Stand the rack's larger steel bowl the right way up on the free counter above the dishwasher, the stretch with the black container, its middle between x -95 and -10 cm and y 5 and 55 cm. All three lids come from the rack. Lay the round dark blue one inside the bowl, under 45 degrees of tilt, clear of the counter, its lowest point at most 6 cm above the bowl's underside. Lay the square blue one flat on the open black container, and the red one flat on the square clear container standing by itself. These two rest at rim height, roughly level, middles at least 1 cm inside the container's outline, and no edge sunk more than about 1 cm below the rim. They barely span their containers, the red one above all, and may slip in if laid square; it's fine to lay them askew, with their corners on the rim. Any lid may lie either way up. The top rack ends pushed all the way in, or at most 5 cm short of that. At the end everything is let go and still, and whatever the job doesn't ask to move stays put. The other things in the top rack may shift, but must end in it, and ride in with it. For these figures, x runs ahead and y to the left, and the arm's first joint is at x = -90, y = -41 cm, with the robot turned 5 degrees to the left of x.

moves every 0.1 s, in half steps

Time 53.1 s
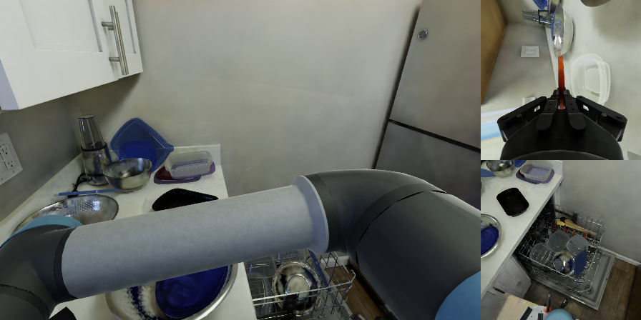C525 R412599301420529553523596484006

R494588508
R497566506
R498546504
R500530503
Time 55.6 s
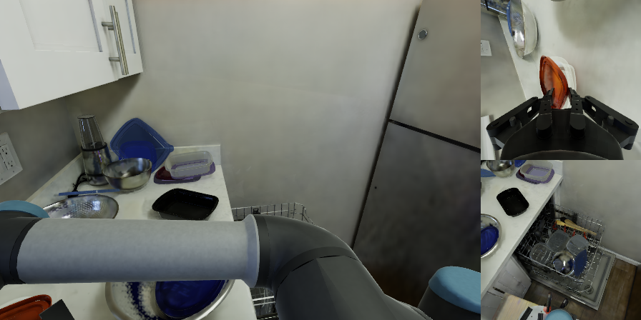C525 R415615300439568541556574462030

R574454486
R603432511
R626418533
R652414561
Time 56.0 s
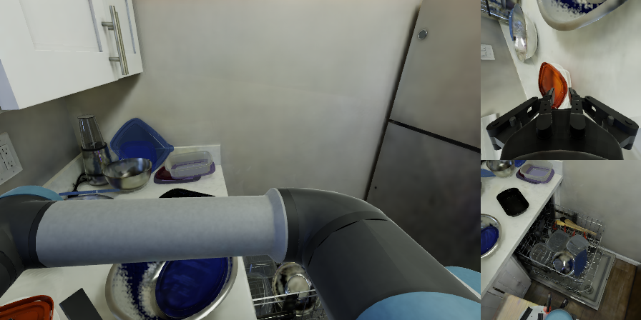C525 R426608301440569540558572462030

R670412582
R682420598
R689426609
R691438617499498499500
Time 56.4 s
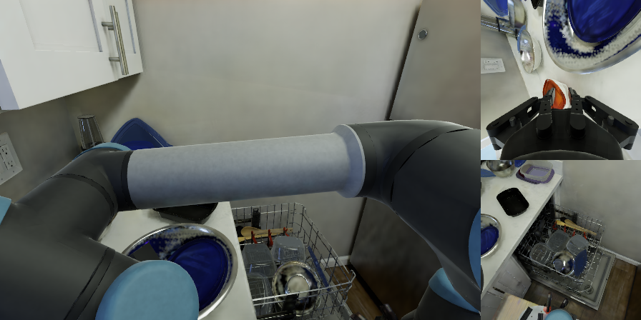C525 R446599312440569540558572462030

R694448623500498494500
R694464629499494484500
R692476633499490476500
R688492637500484467500
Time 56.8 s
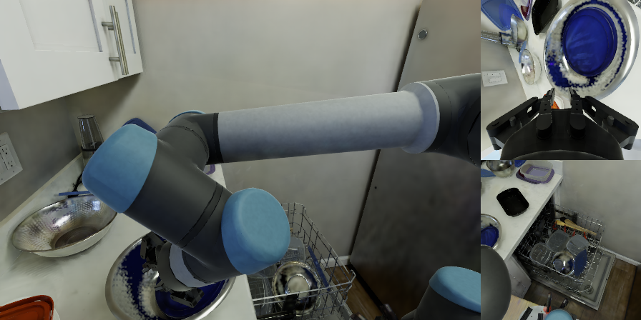C525 R469594328444573539563568463030

R686506638499482460500
R682522642497480456500
R679536642497478453500
R673552645498478450500
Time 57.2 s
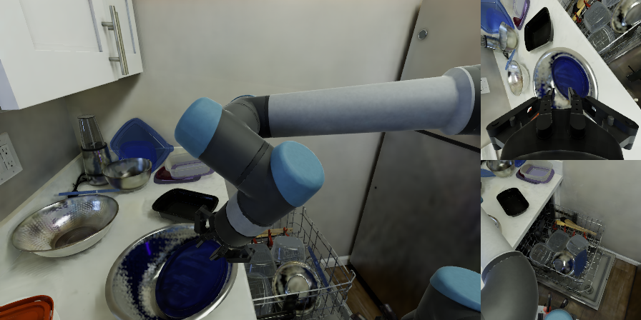C525 R491596346455582534577555468030

R668564645498478450500
R662580644498478450500
R658590643498478450500
R652604640498478450500
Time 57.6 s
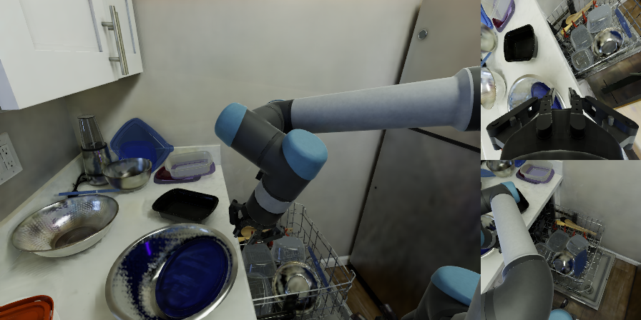C525 R510605364470591530589537476030

R647614637498478450500
R642624632498478450500
R640632629498478450500
R637640627498478450500
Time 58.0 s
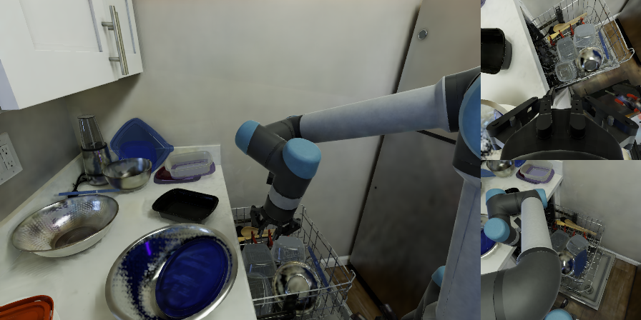C525 R527620380487595528597518484030

R634646624498478450500
R633652619498478450500
R633656617498478450500
R635658610496478449500
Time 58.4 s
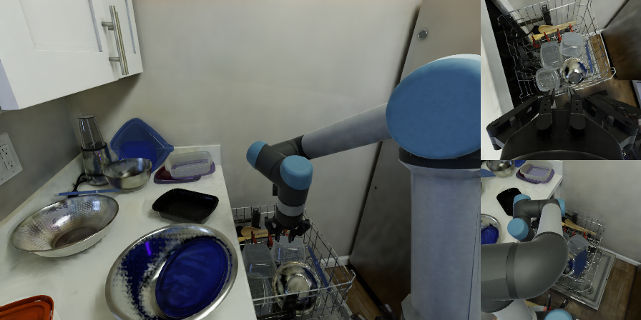C525 R542638395505596526600497493030

R636660605498478448500
R638662601498478448500
R641662596499478449500
R634654585499480452500
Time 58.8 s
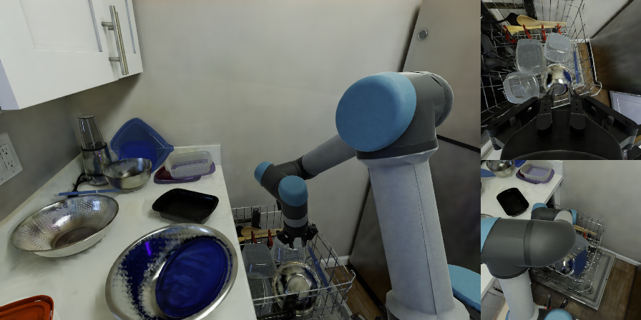C525 R558657408523594527597476502030

R628644575499480455500
R603614557498484463500
R582588544498488472500
R553556527499492482500
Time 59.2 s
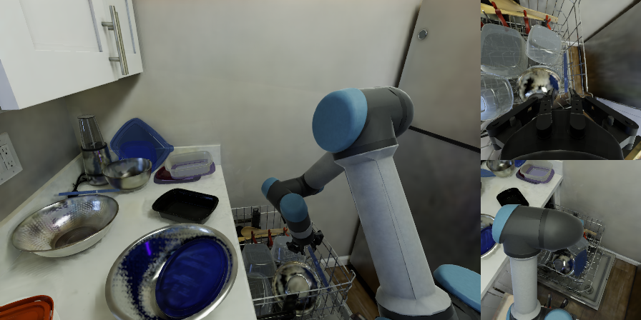C525 R571672416535589528592461509030

R533534515499496490500
R518518508
R508508503
R504504502
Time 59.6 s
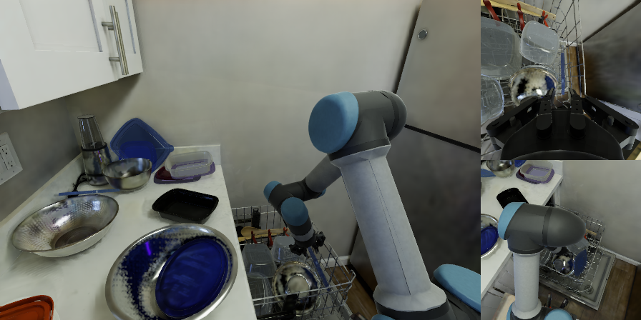C525 R574675417538588528590458510030

hold
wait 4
R507510502
R514520506
R528544515503498503500
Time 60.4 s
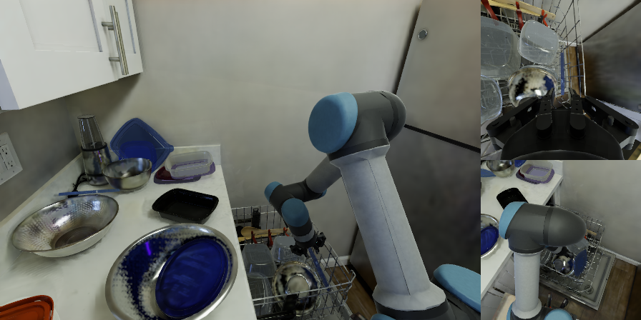C525 R575676418538588529590458510030

R540564523
R543572526
R543576526
R536570524
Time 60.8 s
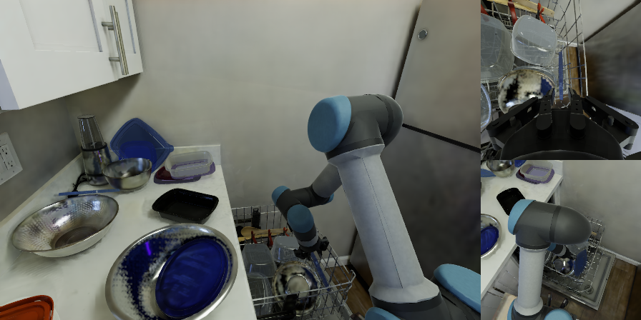C525 R580684420537588530590458510030

R530564521
R523556519
R521550516
R515538513
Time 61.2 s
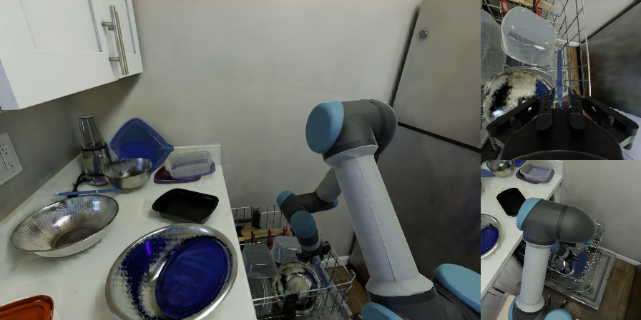C525 R584691423537588530590458511030

R510528510
R504518507501500501470
R501510507501500501470
R497502506501500501470
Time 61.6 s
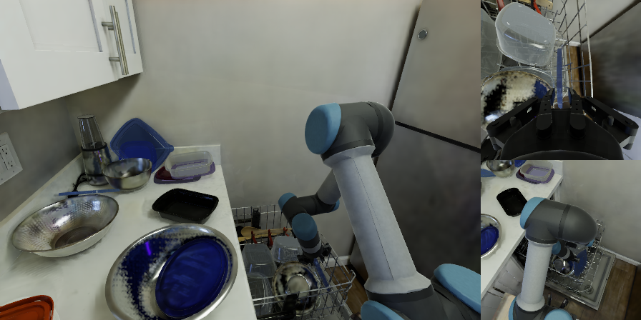C525 R585694423537588530590459510023

R496496504
R487474501501500501484
R477454499
R463422499501500501495
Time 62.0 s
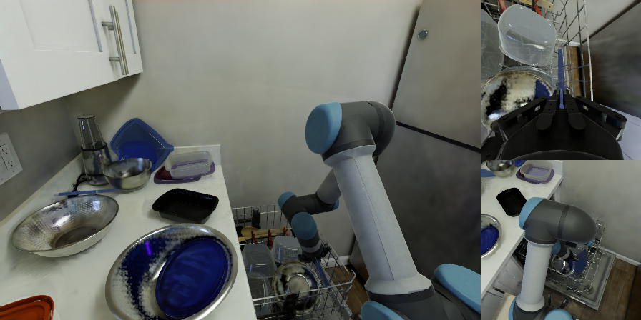C525 R584692423537588530591459510005

R452396498501500501495
R442362499
R435338498
R436320496
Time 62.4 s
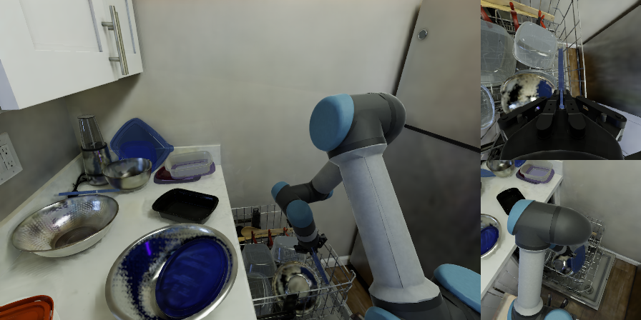C525 R578677423536588530591459510005

R439308496
R451332497
R462358497
R475402499
